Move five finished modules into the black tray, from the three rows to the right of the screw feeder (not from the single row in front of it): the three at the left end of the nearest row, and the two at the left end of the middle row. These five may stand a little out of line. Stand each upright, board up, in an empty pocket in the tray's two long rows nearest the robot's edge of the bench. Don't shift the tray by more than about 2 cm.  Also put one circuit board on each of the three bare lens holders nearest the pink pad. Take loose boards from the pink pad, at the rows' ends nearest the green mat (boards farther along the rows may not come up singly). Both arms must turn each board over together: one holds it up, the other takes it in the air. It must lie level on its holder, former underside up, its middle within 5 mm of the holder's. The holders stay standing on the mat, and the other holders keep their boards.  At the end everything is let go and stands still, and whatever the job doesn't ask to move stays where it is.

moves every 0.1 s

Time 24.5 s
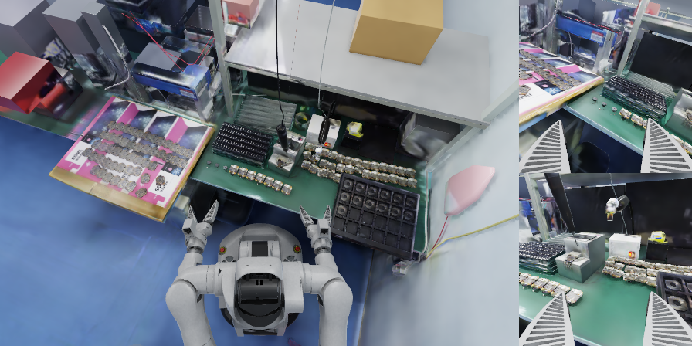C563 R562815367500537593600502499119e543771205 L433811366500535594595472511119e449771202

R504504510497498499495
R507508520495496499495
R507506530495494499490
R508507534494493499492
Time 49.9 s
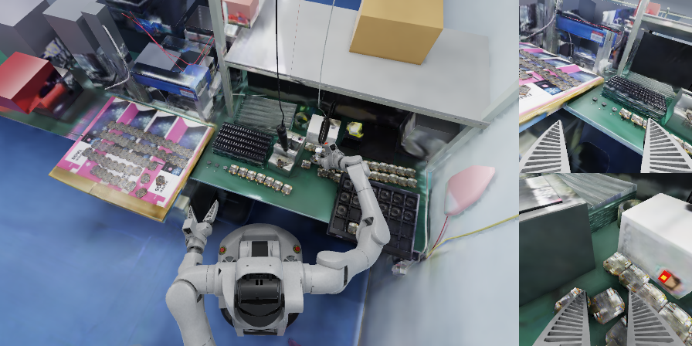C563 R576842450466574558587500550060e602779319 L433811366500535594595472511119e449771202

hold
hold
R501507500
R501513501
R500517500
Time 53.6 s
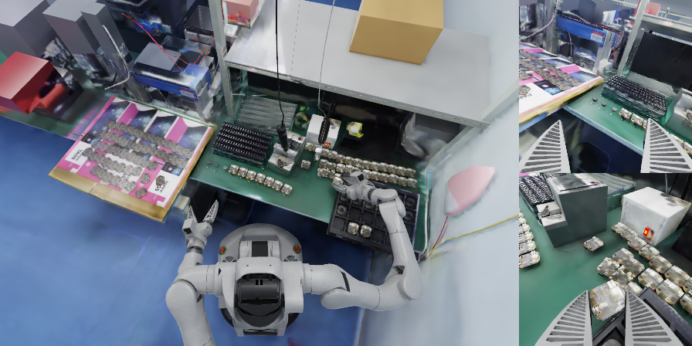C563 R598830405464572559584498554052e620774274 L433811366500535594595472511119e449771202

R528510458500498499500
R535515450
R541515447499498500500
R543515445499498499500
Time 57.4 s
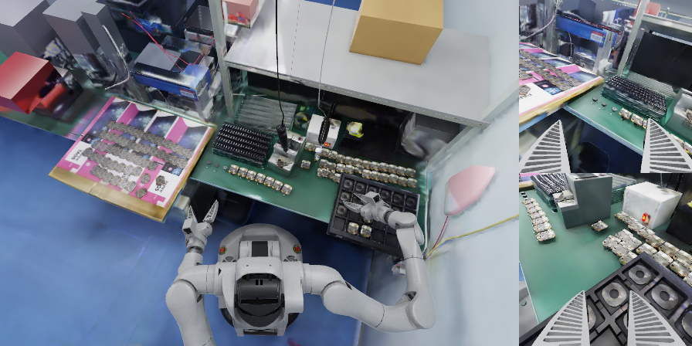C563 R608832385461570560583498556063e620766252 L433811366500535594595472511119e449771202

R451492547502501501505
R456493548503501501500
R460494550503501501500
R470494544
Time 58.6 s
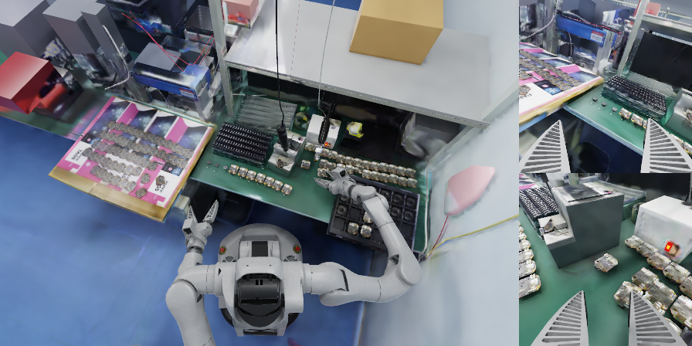C563 R578836417460567563585500553066e620772281 L433811366500535594595472511119e449771202

R491491524503501500500
R493492524
R492492524e488519518
R493492525503501500500e486521518
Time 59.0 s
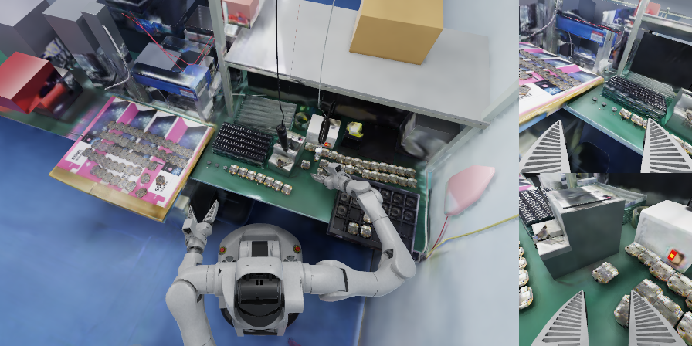C563 R575836423461567564585499552066e618776287 L433811366500535594595472511119e449771202

R489494523502501502500
R489496523
R490495526503501500500
R488499532503502500500
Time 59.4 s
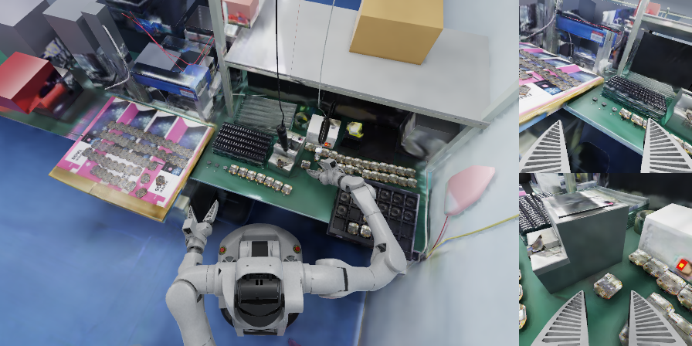C563 R568838431460565565586501552066e612782295 L433811366500535594595472511119e449771202

R484505536
R486505533
R489504529503501500500
R495501518
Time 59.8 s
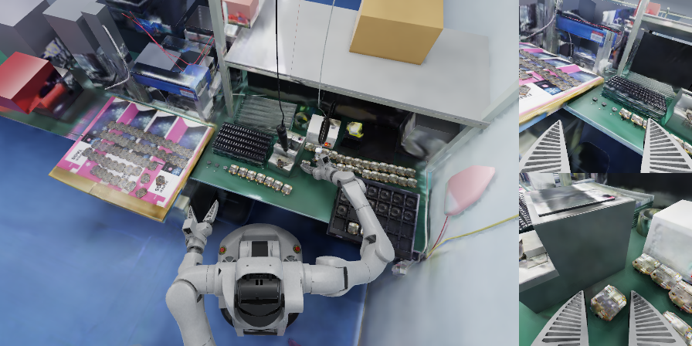C563 R562843441461565565586501551066e606786303 L433811366500535594595472511119e449771202

R499495510
R503494506
R503495505
R503495505
R503495505
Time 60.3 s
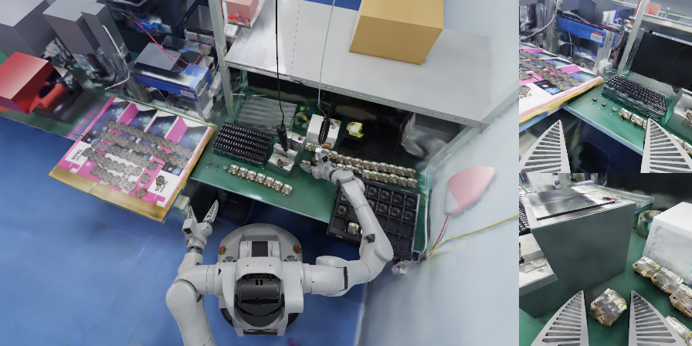C563 R562843442461564566586501550066e605787304 L433811366500535594595472511119e449771202

R502496504
R502497503
R502498502
hold
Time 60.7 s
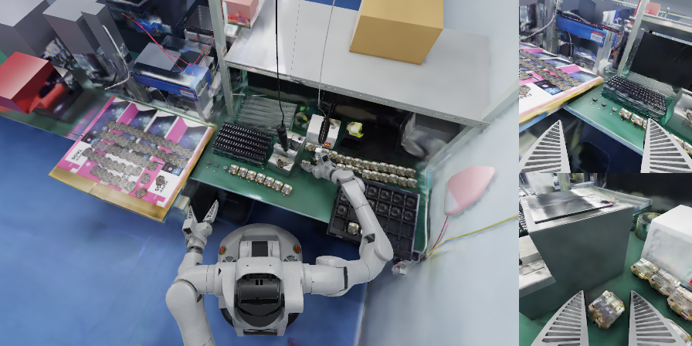C563 R562842443461564566586500550066e605787304 L433811366500535594595472511119e449771202

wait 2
R499506500500498500500
R498512500500496500500
R497516499499497500500
R498514499
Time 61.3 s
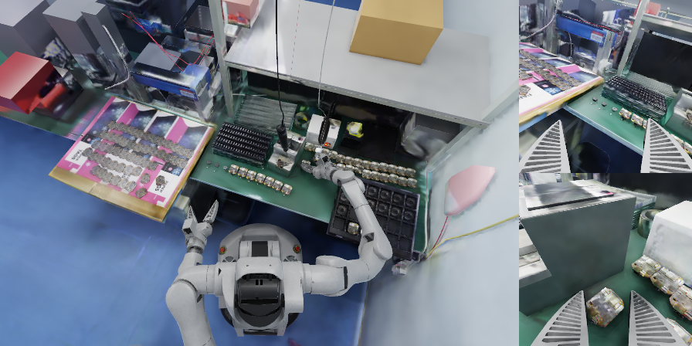C563 R563846443459564565585500553066e604787305 L433811366500535594595472511119e449771202

R498513499
R498515498
R497511497
R497506497
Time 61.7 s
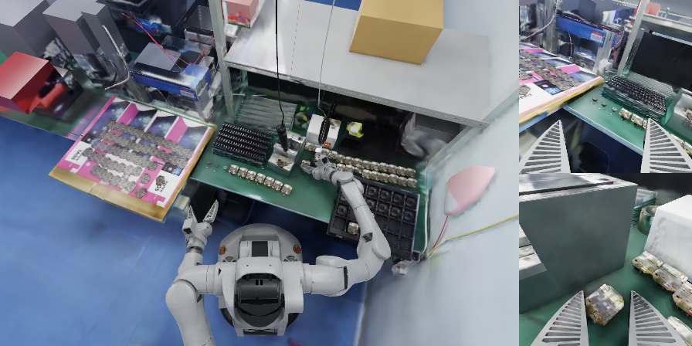C563 R563849444459564566585500553066e603788305 L433811366500535594595472511119e449771202

R497504497500499500495
R498504496500499500495
R498506495499499500490
R498505496499499500490
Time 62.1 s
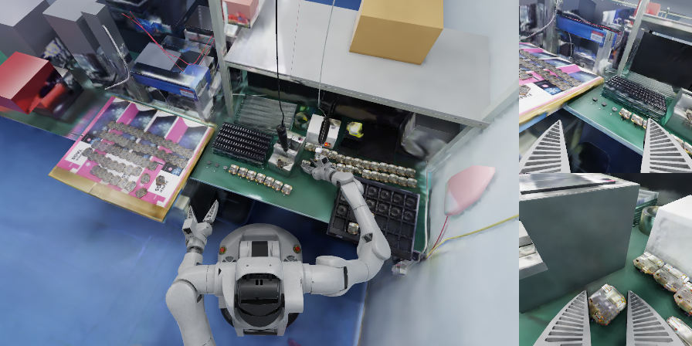C563 R562849443459563566585500553057e603788304 L433811366500535594595472511119e449771202

R499503497499500500490
R500501499500500500490
R500501499500500500495
R500501499500500500495
